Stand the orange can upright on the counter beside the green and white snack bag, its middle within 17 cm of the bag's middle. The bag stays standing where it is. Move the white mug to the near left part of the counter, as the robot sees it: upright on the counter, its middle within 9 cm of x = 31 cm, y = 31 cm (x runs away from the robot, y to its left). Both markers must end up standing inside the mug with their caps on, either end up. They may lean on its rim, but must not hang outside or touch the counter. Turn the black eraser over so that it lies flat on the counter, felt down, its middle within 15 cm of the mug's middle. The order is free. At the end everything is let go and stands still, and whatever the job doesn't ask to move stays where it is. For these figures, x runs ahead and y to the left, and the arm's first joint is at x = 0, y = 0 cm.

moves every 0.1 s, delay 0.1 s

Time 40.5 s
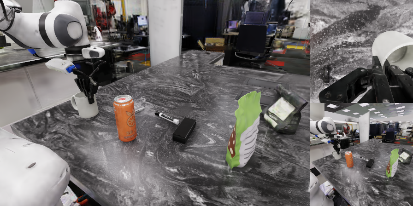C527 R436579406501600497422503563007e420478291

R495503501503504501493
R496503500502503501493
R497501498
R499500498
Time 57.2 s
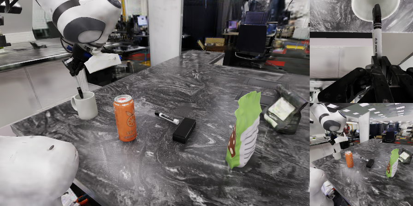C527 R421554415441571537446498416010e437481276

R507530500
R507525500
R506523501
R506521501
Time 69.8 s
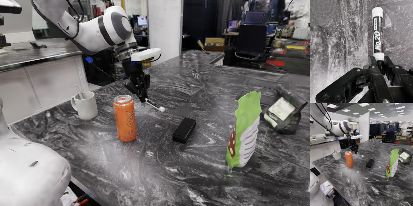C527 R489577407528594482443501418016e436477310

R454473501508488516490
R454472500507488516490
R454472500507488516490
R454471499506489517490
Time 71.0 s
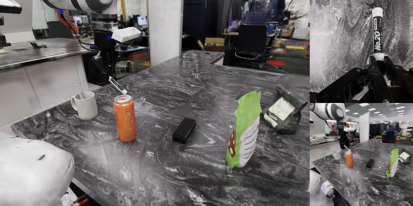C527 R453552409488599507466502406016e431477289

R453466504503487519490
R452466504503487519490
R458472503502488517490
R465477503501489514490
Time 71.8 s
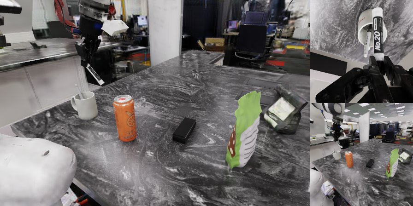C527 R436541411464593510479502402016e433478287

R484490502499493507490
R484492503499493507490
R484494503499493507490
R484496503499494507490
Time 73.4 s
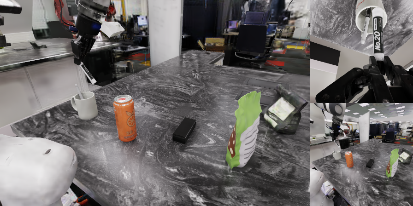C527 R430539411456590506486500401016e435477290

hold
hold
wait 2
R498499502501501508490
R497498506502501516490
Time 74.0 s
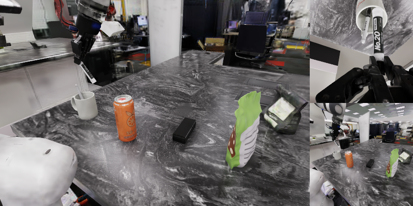C527 R429538412453588507486500401016e435477291

R496499509503500523490
R497501511503500525490
R497511511503500526490
R496518512503500526490
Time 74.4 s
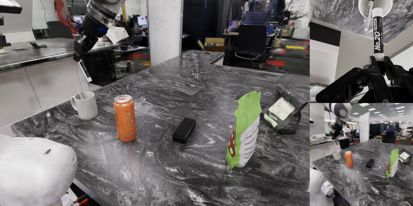C527 R429537415432573510485500401016e438477295

R496532508503500520490
R498542505502500513490
R498548502501499507490
R498550501
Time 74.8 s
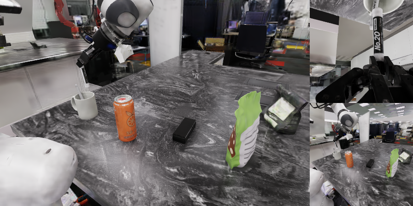C527 R429545416422562510486499401016e440477301

R500549502
R501546502
R501538502
R502533501
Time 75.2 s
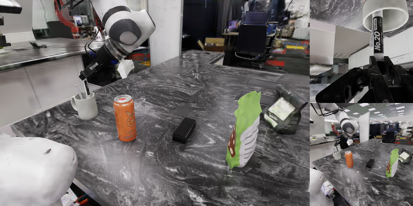C527 R429558416421561509488499401016e441477305

R502528501501503499490
R502525501501503499490
R502522501501502498490
R501520501
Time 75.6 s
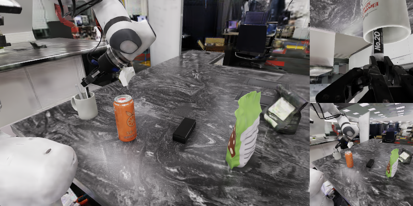C527 R429564416421560510487499401016e441477308

R501518501
R501516501
R501517501
R501517501
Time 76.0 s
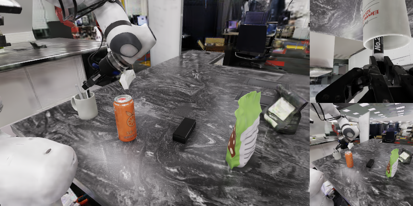C527 R429566416421561509487499401016e441477309

R501515501
R500512501
R500510501
R500508501
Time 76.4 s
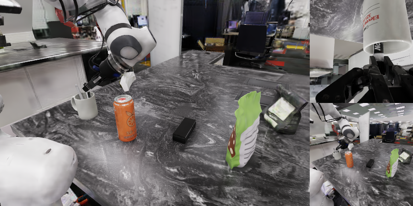C527 R429568416421561509487499401016e441477310

R500508501
R500508501
R500507500
R499504499
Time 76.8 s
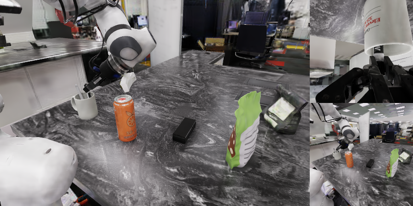C527 R430570416422561511486499401016e441477310

hold
hold
R499497500
R499497500
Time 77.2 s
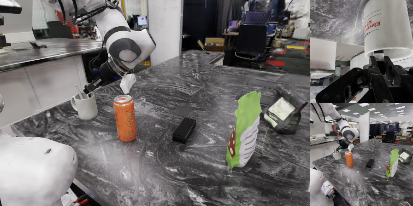C527 R430571416422562511486500401016e441477310

R499498499
R500498499
R500500499
R500500500
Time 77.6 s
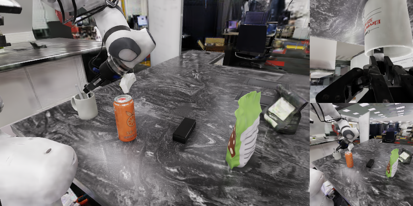C527 R429570416422562511486500401016e441477309

hold
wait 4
R501501500499501500523
R501501500499501500523
R501501500499501500523
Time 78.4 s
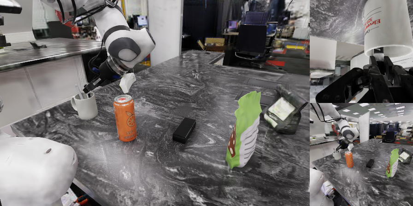C527 R429570416422562511486500401029e441477309

R501500500500500501515
R501500500500500501505
hold
hold
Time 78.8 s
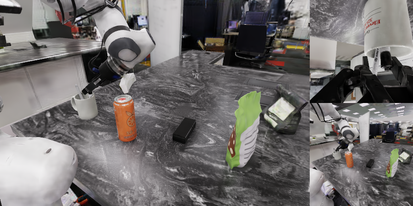C527 R429570416422562511486500401039e441477309

hold
hold
hold
hold
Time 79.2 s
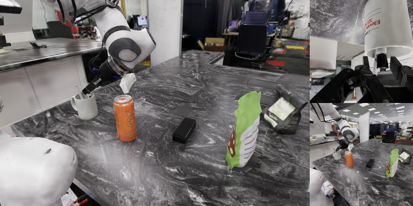C527 R430570416422561512485500401039e441477309

hold
R502487499
R506474499
R510462496499501498500
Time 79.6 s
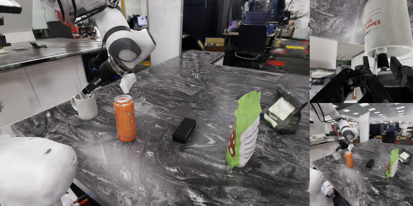C527 R430569416422561512485500401039e441477308

R515454493499503496500
R521457483497508491500
R525463474496511487500
R528472467495514483509
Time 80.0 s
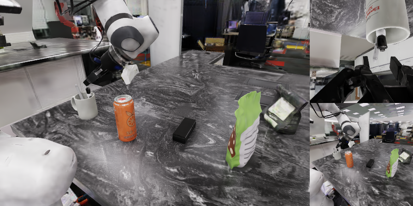C527 R435558415425564516480500402039e440477301

R529480463495517481509
R530488462494519479515
R530493462494520479508
R531496463493520479515
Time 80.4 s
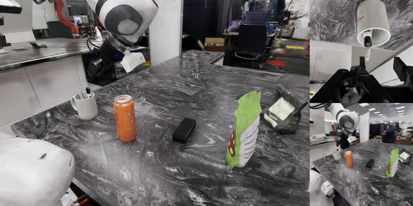C527 R444552406440577521465498407056e434478286

R531498464492521480509
R532499464491521480516
R533499465491521480509
R534499466490520481514
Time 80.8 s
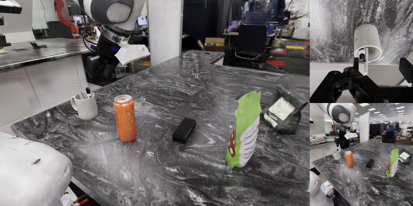C527 R454551395460589523446497416075e425482274

R535498467490520481506
R535498466489520482510
R535498465488520483500
R533497464487520484506
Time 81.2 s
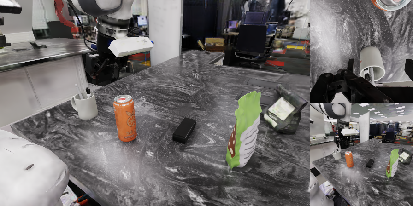C527 R462551387477595519432498427086e419485270

R531497466487518486500
R525497472489515488500
R521498476491512490500
R519498480492511492500
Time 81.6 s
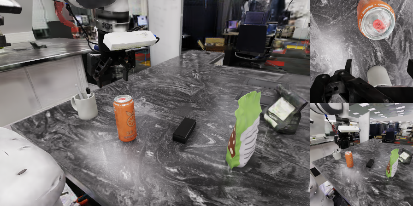C527 R470551379490599510421499439088e413486270

R517498481492509493500
R516497483493508493500
R514496486494507493500
R513495487494506494500
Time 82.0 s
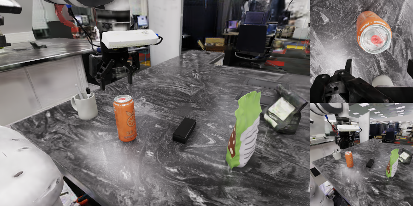C527 R473552376494600506417498444088e412486271

R512496488495506494500
R511497489495505495500
R511498490495505495500
R509497492496503496500
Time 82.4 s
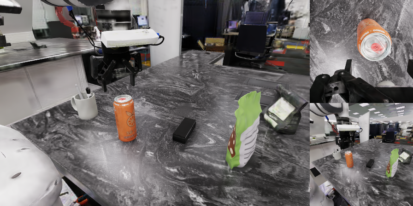C527 R475553373497600502415498448088e411486271

R507497494497502496500
R506497495498502497500
R506496496498502497500
R506496496498502497500
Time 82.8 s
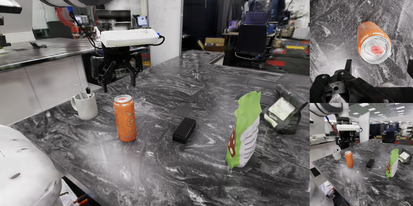C527 R475553373497600502414498449088e410486272

R506496496498501497500
R505496497498501497500
R503496498
R501496499
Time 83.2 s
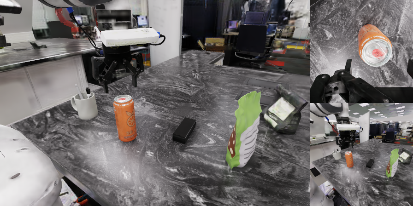C527 R476553372500600500413500450088e410486272

R501497500
R500498500
hold
hold
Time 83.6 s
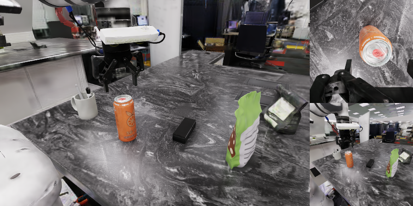C527 R476552372500600500413500450088e410486272

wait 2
R500513498
R501522496
R501528496
R502530498
R503529500
